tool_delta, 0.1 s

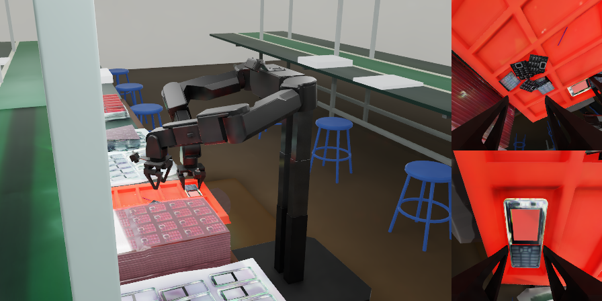R -140 790 1728, 0 100 -3, -95 -1 -32, 60. L -237 678 1520, 0 100 0, 28 0 96, 62. Base. Camera 812, 0 34 94, 100 0 0

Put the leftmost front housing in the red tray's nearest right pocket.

R500500498500500500508 L507498500501505497501 B500500500
